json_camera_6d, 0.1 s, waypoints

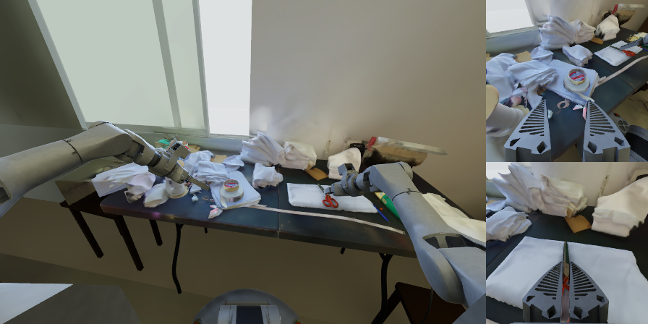R 429 152 902, -6 30 95, 100 -1 7, 14. L -195 94 795, 44 43 79, 75 31 -59, 97. Base. Camera 592, 0 -89 -46
{"right": {"position": [0.429, 0.152, 0.902], "rotation": [-0.032, -0.954, 0.298, 0.998, -0.012, 0.069], "gripper": 0.014}, "left": {"position": [-0.195, 0.094, 0.795], "rotation": [0.492, -0.851, 0.187, 0.751, 0.306, -0.585], "gripper": 0.097}, "base": [0.000, 0.000, 0.000]}

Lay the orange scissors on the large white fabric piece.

{"right": {"position": [0.432, 0.154, 0.903], "rotation": [-0.035, -0.954, 0.296, 0.998, -0.018, 0.062], "gripper": 0.008}, "left": {"position": [-0.195, 0.094, 0.795], "rotation": [0.493, -0.850, 0.185, 0.749, 0.308, -0.586], "gripper": 0.098}, "base": [0.000, 0.000, 0.000]}
